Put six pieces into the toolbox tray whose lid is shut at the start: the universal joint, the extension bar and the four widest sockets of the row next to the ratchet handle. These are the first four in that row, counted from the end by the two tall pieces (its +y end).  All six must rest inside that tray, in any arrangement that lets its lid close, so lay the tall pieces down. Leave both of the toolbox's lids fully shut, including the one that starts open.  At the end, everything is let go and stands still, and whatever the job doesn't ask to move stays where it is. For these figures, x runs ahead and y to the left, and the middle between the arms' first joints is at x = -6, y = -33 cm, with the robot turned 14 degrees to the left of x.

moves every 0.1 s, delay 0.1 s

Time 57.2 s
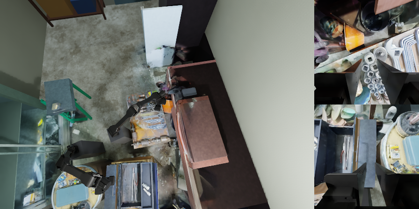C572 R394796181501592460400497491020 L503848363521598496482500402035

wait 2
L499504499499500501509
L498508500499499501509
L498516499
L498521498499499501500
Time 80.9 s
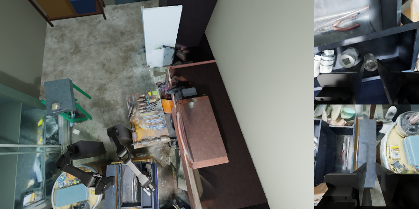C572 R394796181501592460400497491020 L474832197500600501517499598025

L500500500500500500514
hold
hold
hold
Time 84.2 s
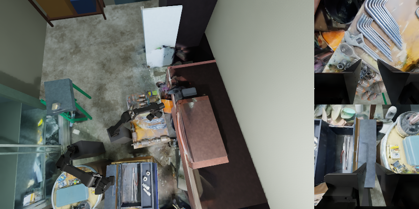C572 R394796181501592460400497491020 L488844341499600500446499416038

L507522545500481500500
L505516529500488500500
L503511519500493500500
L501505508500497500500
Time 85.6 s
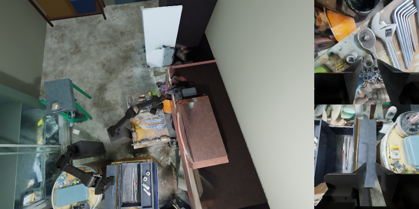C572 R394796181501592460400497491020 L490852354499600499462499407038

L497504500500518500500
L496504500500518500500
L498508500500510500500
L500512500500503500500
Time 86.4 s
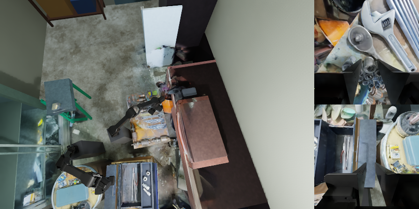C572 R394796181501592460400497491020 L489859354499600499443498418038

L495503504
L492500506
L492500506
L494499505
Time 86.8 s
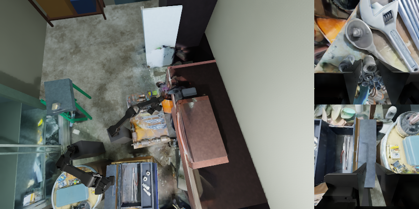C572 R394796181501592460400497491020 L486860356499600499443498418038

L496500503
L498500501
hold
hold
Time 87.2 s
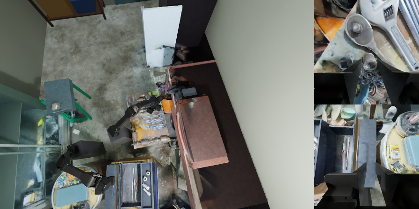C572 R394796181501592460400497491020 L485860356499600499443498418038

hold
L501499500500500500462
L500499501500500500462
L500500501500500500473
L500501500500500500475
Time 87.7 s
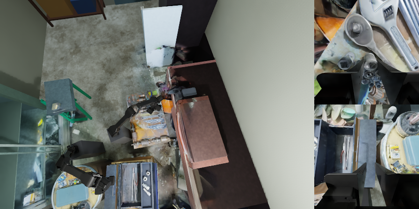C572 R394796181501592460400497491020 L485860356499600498443498418026

L500500501500500500475
L500500500500500500475
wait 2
L500494500
L500488500
L500475500
L500466500
L499462490500504500490
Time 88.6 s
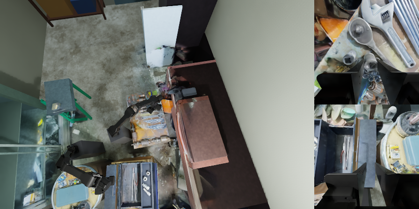C572 R394796181501592460400497491020 L485854357499600499443498418026

L498464479500508500490
L495471457500517500490
L493476442500523500490
L492480432500528500490
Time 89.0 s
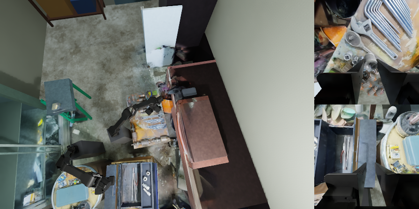C572 R394796181501592460400497491020 L483839342498600499427498432026

L491480430500530500490
L490480430500532500490
L491480430500533499490
L491480430500534499490
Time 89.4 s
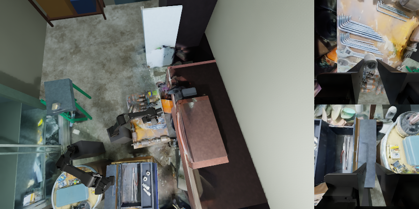C572 R394796181501592460400497491020 L480831314498600499405498469026

L491481430500535500490
L490481429500537500490
L490480429500537500490
L490480430500537500490
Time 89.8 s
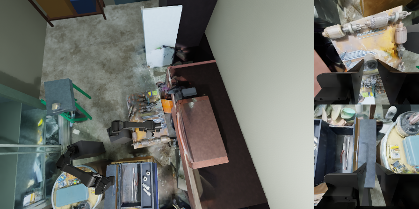C572 R394796181501592460400497491020 L476822285498600499402498520026

L491480430500538500490
L491480430500538500490
L491479430500538500490
L491480430500537500490
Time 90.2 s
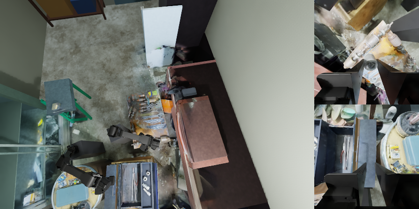C572 R394796181501592460400497491020 L473814257497600500425498566026

L491480429499536500490
L491485431500533500490
L491489433500531500490
L491499437500526500490
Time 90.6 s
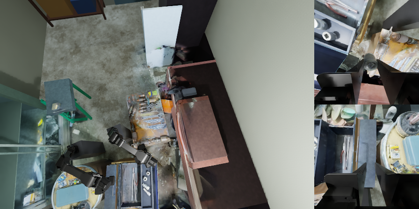C572 R394796181501592460400497491020 L469808229497600500464499593026

L492506440500522500490
L494514448500517500490
L494518454500514500490
L497524467500509500490
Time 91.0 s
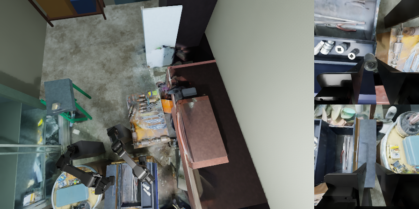C572 R394796181501592460400497491020 L467813208497600501489499599026

L499528478500505500490
L500530487
L501530491
L501525495
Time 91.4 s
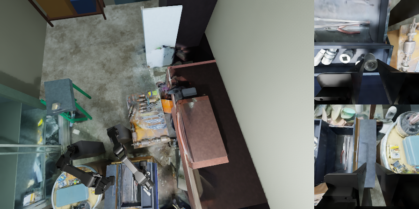C572 R394796181501592460400497491020 L467825202496600501494499600026

L500520496
L499513498
L500508500
L500503500
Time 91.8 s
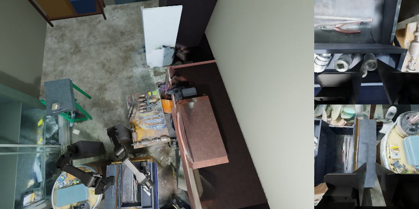C572 R394796181501592460400497491020 L466831201496600501494498600026

hold
hold
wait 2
L500499500500500500514
L500499500500500500514
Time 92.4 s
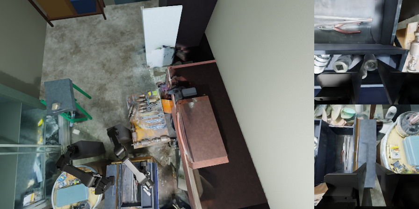C572 R394796181501592460400497491020 L466832201496600501494499600026

L500500500500500500513
hold
hold
hold
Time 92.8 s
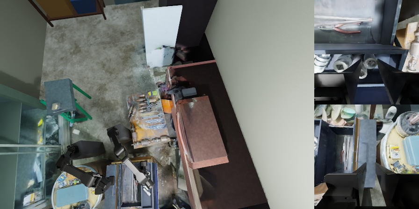C572 R394796181501592460400497491020 L467831201497600501494499600037

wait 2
L500495500
L500490500
L500478503
L499469507500499500500
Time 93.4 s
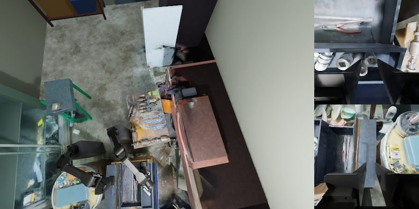C572 R394796181501592460400497491020 L467828201497600501494499600037

L500462519500496500500
L501461529500493500500
L505467544500487500500
L506474554500483500500
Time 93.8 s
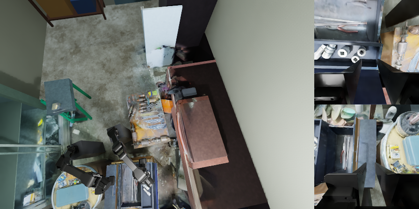C572 R394796181501592460400497491020 L467814210497600501487499599037

L508488562500478500500
L508499565500474500500
L507511567500471500500
L506519568500469500500
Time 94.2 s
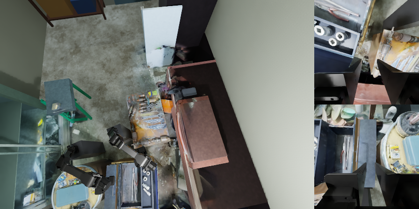C572 R394796181501592460400497491020 L470809234497600500456499590037

L506522568500467500500
L506522568500466500500
L506522567500466500500
L506522567500466500500
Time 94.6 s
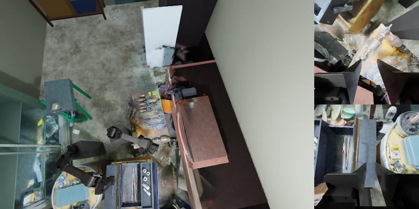C572 R394796181501592460400497491020 L472819265498600499417499556037

L506522568500465500500
L506522568500464500500
L506522568500465500500
L506522567500465500500
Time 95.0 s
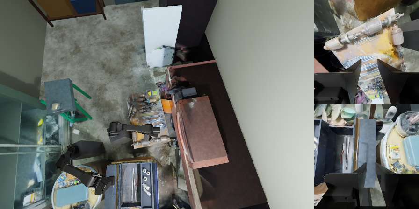C572 R394796181501592460400497491020 L475827292499600498400499509037

L506522568500466500500
L506522568500467500500
L506522568500469500500
L506522568500469501500
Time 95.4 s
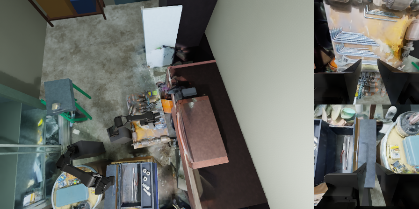C572 R394796181501592460400497491020 L477836319499600498407499464037

L507522564500472500500
L506522560500475500500
L504522550500481500500
L504521543500485500500
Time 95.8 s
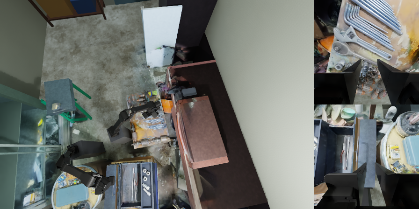C572 R394796181501592460400497491020 L479845343500600498425499433038

L502516528500491500500
L502511518500494500500
L501505507
L501502503
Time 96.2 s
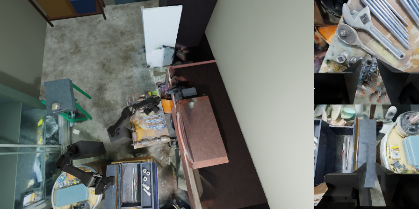C572 R394796181501592460400497491020 L480850351500600499432499427038

hold
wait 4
L499509500500500501495
L499518501500500500495
L499520500
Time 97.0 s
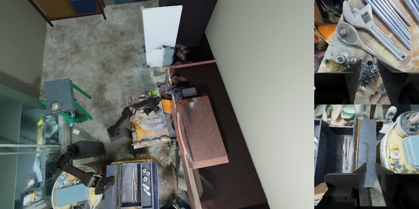C572 R394796181501592460400497491020 L480854351499600498432498427029

L500518500
L500511501
L498507501
L496503503
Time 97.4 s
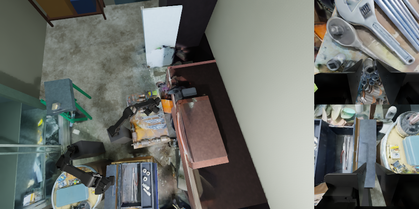C572 R394796181501592460400497491020 L480859351499600499432499426032

L495501504
L495500505
L495500505
L496499504
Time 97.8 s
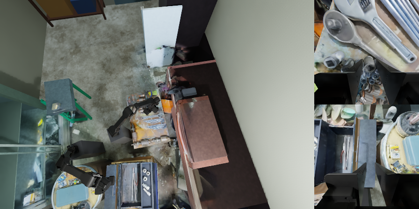C572 R394796181501592460400497491020 L478859353499600498432499427032

L496500503
L498500502
hold
hold
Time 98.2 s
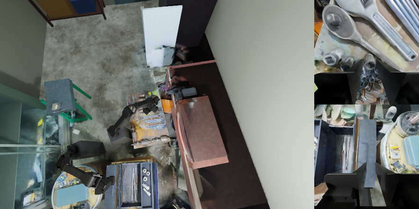C572 R394796181501592460400497491020 L477859354500600499432499427032

hold
L500499500500500500467
L500500500500500500467
L500500500500500500477
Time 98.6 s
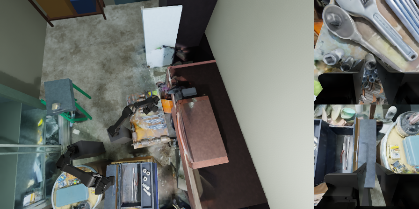C572 R394796181501592460400497491020 L477859354500600498432499427023

L500500500500500500478
L500500500500500500478
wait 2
L500494500
L500488500
L500475500
L501464500
L500461489500505500490
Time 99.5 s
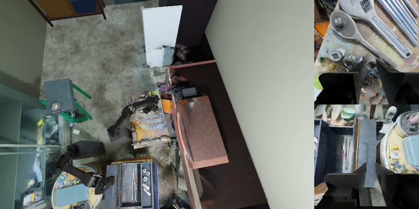C572 R394796181501592460400497491020 L477853354500600498432499427023

L499464477500510500490
L497470455500519500490
L496475440500525500490
L495478430500530500490
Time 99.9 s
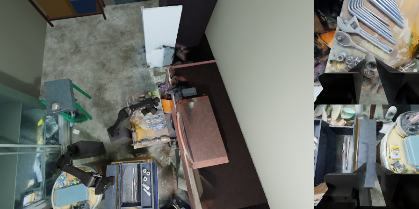C572 R394796181501592460400497491020 L476838338498600498417498444023

L495478429500532499490
L494478428500534499490
L495478428500536500490
L494478428500537500490
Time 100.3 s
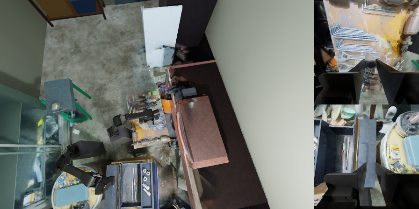C572 R394796181501592460400497491020 L474830313499600498402499482023

L494478428500538500490
L494478429500539500490
L495478428500540500490
L495478429500539499490
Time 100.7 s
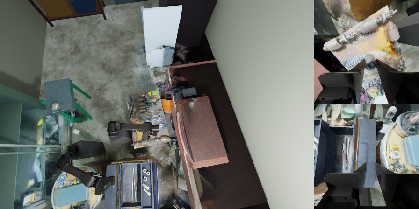C572 R394796181501592460400497491020 L472820281497600498409498542023

L495478428500539499490
L495478429500538499490
L494478428500538500490
L496482430500536500490
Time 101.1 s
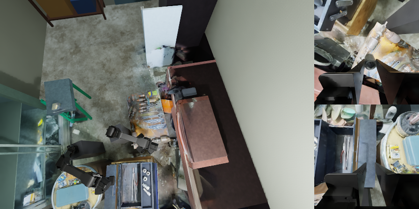C572 R394796181501592460400497491020 L470811252498600499444499583023

L498484431500533500490
L503495435500527500490
L507503438500522500490
L510512446500516500490
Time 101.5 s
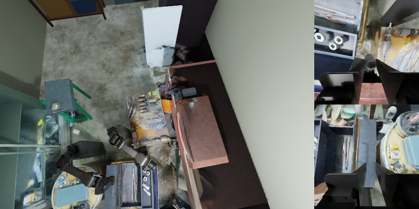C572 R394796181501592460400497491020 L471809226497600500481499598023

L511516451500513500490
L508523464500508500490
L504528475500505500490
L502530485
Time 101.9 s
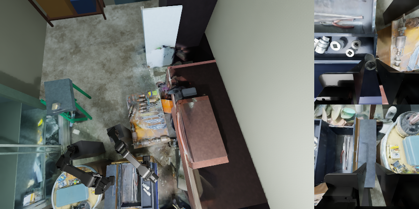C572 R394796181501592460400497491020 L474818211496600501494499600023

L502530490
L500525495
L500520497
L500513498
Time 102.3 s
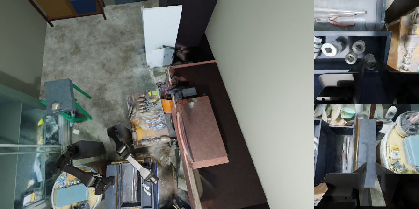C572 R394796181501592460400497491020 L474829209496600501494499600023

L500508499
L500503500
hold
hold
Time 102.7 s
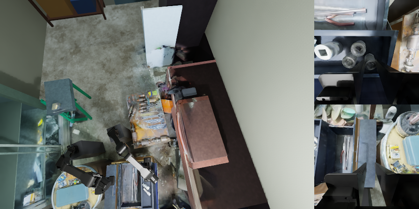C572 R394796181501592460400497491020 L474831208496600501494499600023

hold
L499500499500500500514
L500500500500500500513
L500500500500500500512
hold
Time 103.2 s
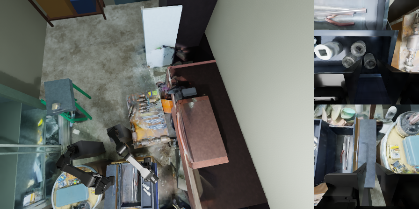C572 R394796181501592460400497491020 L474831208496600501494499600036

hold
hold
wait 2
L500494500
L500488500
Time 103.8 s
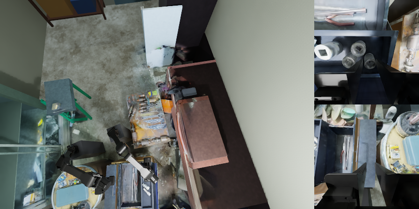C572 R394796181501592460400497491020 L474831208497600500494499600033

L500475501498495499500
L499463502496490499500
L499452503490474500500
L498447505485461501500
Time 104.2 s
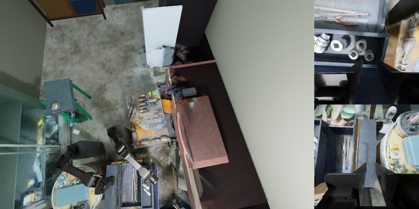C572 R394796181501592460400497491020 L474817209498600495479505598033

L506449506480451504500
L513453506477447506500
L523463505476447509500
L529471505477449510500
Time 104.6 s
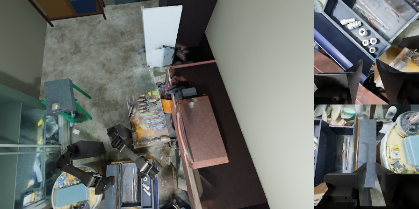C572 R394796181501592460400497491020 L479798210507594467419524553033

L532488504479458511500
L535500504481464510500
L527505502487476507500
L519506502492485505500
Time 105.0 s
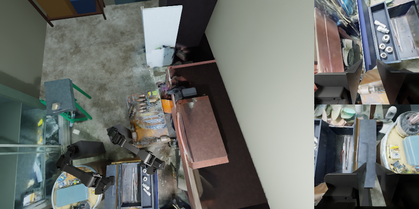C572 R394796181501592460400497491020 L493796212518585451402520498033

L507504500496494503500
L502502500
hold
hold
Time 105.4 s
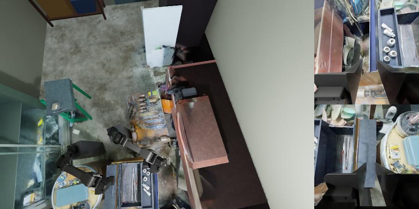C572 R394796181501592460400497491020 L495796212519584449402517493033

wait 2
L501503498501500499492
L501507496500500500492
L500514494500500500500
L500517492
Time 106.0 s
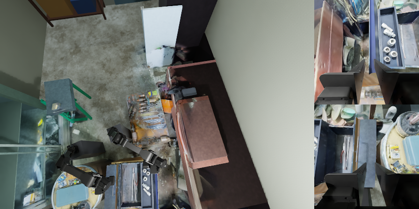C572 R394796181501592460400497491020 L495798211519584449402518493024

L490513492501500496500
L481506494501500493500
L470502496501500489500
L463500497501500486500
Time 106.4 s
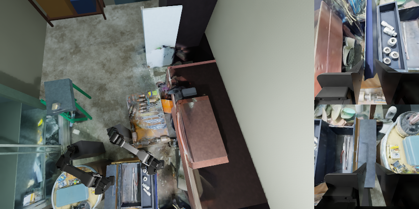C572 R394796181501592460400497491020 L488802208527582450404528493026

L459505497501500484500
L459509498501500483500
L461516498501500483500
L464522498501500484500
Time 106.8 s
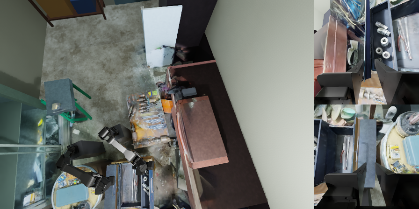C572 R394796181501592460400497491020 L474803207544575451412548494026

L470528499501500488500
L474531499501500492500
L481527499500499495500
L485525500
